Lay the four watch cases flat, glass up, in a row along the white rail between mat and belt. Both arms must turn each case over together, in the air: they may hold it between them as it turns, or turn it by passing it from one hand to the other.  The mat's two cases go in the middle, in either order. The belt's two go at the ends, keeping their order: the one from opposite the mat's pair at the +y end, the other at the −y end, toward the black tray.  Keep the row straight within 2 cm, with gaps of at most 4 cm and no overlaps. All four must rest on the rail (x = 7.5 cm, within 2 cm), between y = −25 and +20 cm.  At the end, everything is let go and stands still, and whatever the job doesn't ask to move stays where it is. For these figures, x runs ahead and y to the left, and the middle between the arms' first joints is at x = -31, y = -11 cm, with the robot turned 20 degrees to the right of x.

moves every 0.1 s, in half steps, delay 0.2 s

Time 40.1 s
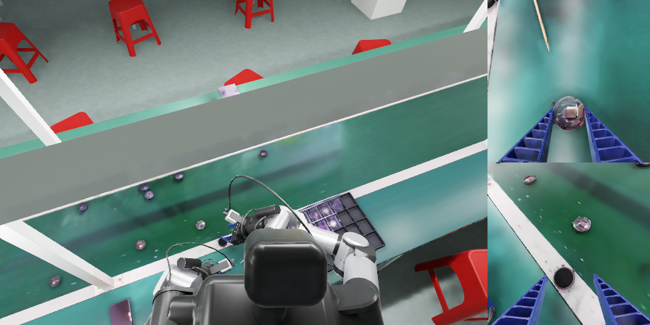C556 R478801368425564513532518593061e583738325 L477816325546586522545498411041e422750251

R516470516476514517500 L490456558502494489490e477500544
R517470518474516517500 L489460559504492486490
R516470516472516518500 L490460558502490482490
R516468516470516519500 L489462561501488478490
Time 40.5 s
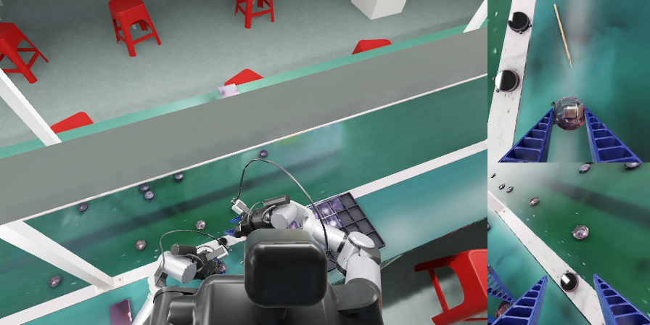C556 R480792372418556510538541583061e586737324 L476805337554581524548494413041e419750260

R519470517469518519500 L489462561502488474490
R516470516469518519500 L489462561501486472490
R516472516469516519500 L487464561500482470490
R516470516469516519500 L490462563501482466490
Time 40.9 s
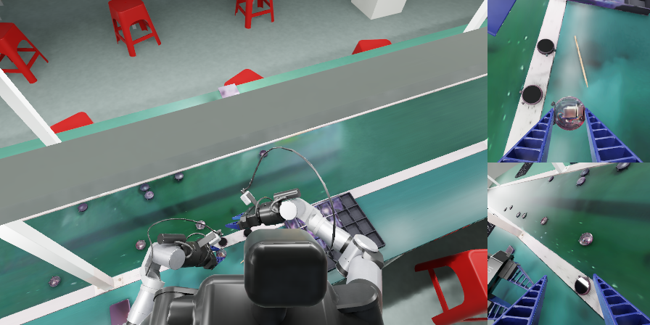C556 R482786374412547509539561569061e587738323 L475798347564571528553485417041e418751265

R514468516469518519500 L489464561500482464490
R511468513469518521500e500518481 L490464563501482466490
R511468513469518521500e498518482 L490464563501482466490
R512468515469518521500 L492462562502480463490
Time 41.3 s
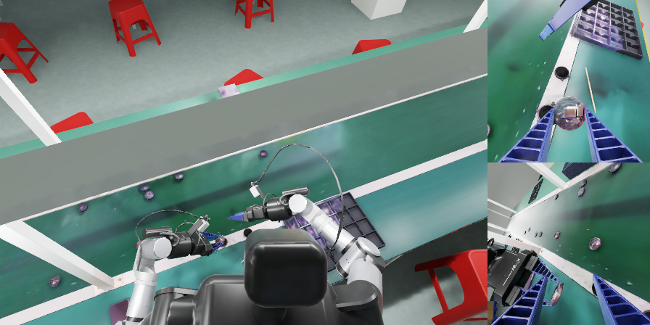C556 R485778378407534510535582546061e588740321 L474789360578551538557469424041e420753270

R512468517469516521500 L491462560500480464490
R509470514469516519500 L490462558501482466490
R509468514469516519500 L489460561501482466490
R508466516469516521500 L491460560500482464490
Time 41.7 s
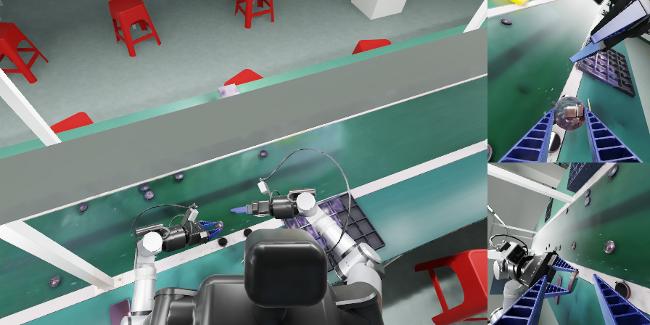C556 R487772380404525514528593525061e588742318 L473782371582532547557457430041e424755275

R508466518469518521500 L493460560500482464490
R506468517470518519500 L492460558501482466490
R503466516473516520500 L492458556500484468490
R502466518475514519500 L493454553501486472490
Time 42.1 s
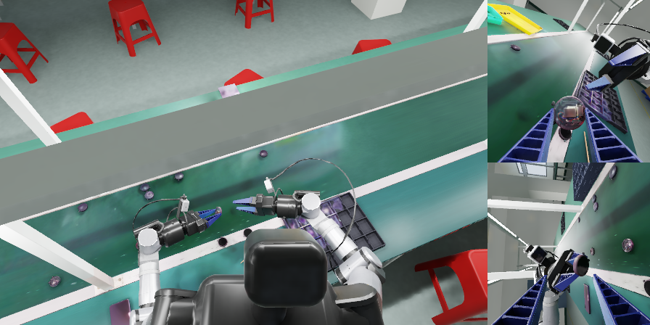C556 R488765384403515522515599500061e589744316 L472774382581511557552442437041e429757281

R500468519474514517500 L497452552502486474490
R494468519477512514500 L500452542501488478490
R490470520479512513500 L503452533500490481490
R479476520483510512500e478510499 L507454521501492485490
